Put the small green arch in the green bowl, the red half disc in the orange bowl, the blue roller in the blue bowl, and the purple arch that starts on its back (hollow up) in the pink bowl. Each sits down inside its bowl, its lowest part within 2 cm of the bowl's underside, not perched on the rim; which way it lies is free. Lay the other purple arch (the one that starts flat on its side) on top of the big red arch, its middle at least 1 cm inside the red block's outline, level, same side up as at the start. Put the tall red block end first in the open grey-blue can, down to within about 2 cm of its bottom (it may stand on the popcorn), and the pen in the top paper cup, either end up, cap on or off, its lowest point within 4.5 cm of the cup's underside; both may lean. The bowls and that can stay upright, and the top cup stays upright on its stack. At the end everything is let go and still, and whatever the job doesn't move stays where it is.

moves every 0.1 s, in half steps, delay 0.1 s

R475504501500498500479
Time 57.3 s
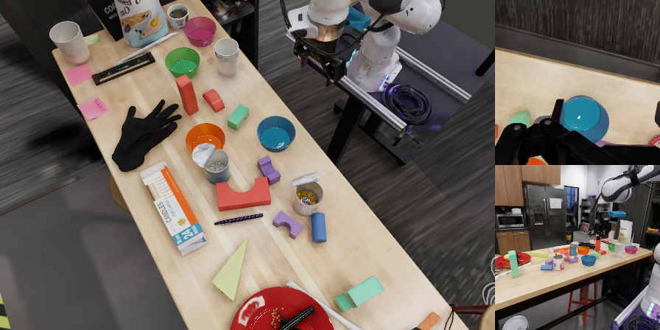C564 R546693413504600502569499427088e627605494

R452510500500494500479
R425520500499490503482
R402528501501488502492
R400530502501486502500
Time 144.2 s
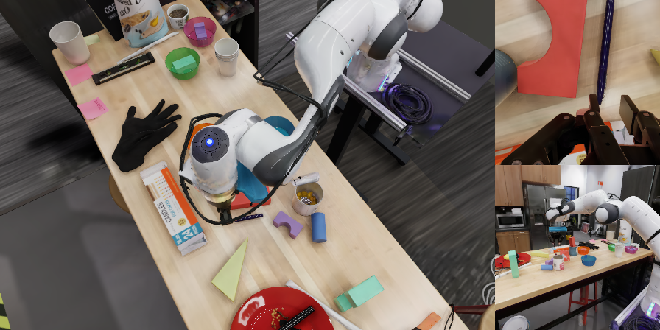C564 R485727328502600500524499403027e565647417

R504514492
R502510493
R498504494
R496500495
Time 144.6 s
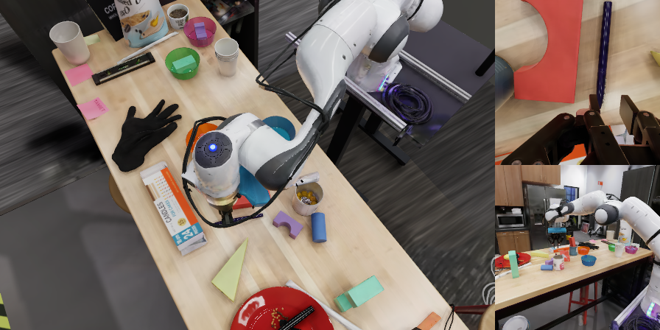C564 R486729328501600501521501402027e566648416

R495496497
R496496499
hold
hold
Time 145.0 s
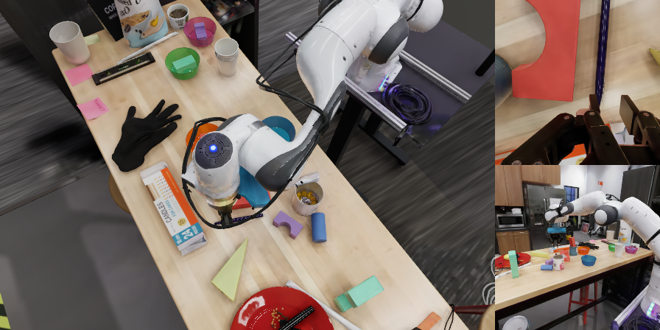C564 R486728327500600501521501402027e566648415

hold
hold
hold
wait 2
R504500501
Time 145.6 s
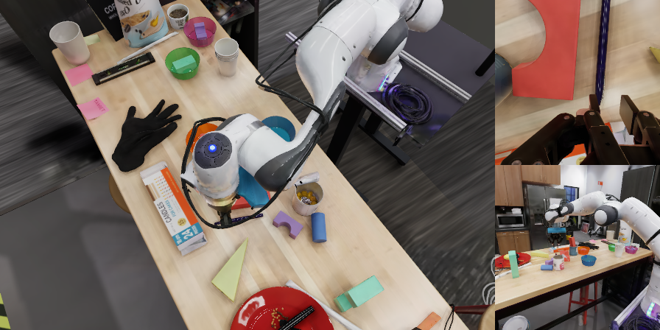C564 R485729327500600501521501402027e565648415

R504500501
R504500499
hold
hold
hold
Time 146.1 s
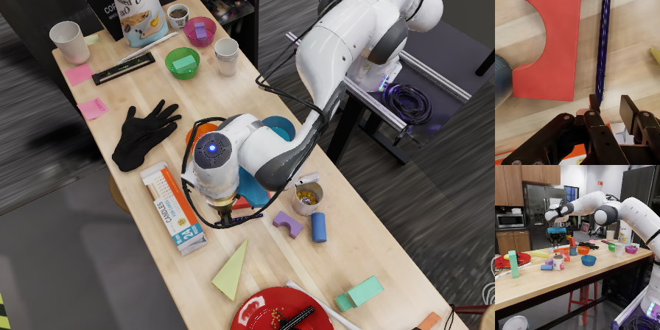C564 R486728327501600501521501402027e565648415

hold
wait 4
R501528502
R501550502
R501564502
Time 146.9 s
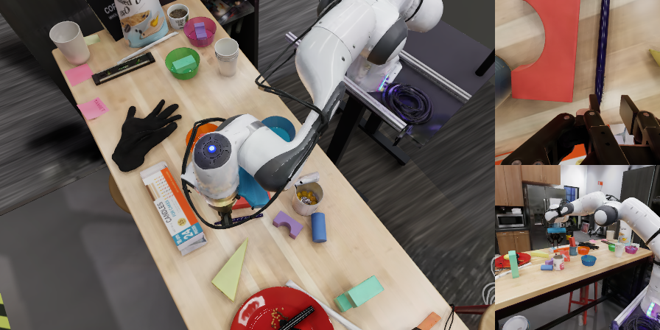C564 R486730327502600501521501402027e565650415

R498568501
R497558499
R497546499
R497532499
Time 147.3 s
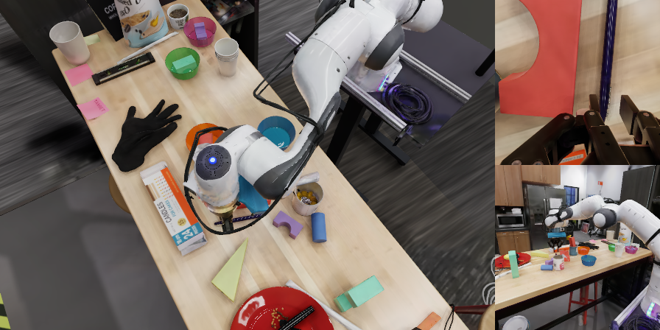C564 R486739328502600502521502402027e564652414

R497524499
R497520499
R497520499
R500520500
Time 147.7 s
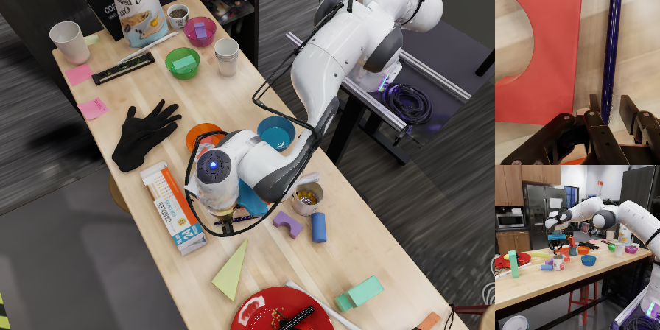C564 R486743327502600502521502402027e564654414

R500520500
R500520500
R500514500497500503473
R499510498497500503473
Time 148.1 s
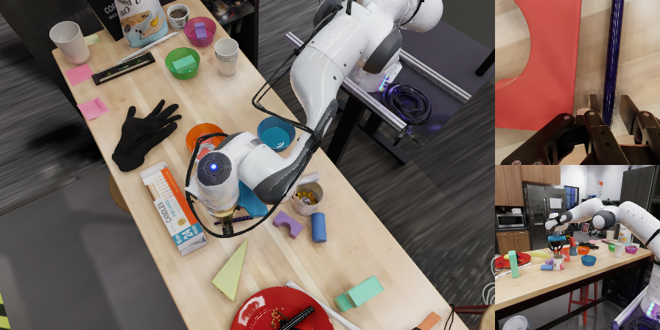C564 R486745328502600502521502402026e564655413

R499506498497500503476
R500504500497500503485
R500504500497500503488
R500504500497500503488
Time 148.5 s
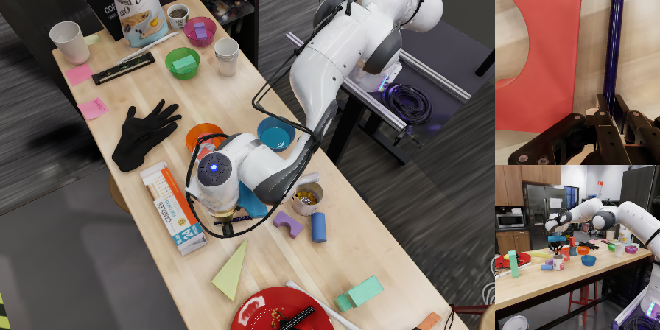C564 R486746327502600502521502402012e564655413

R503504501496500501488
R504504505
R504504505
R504504505
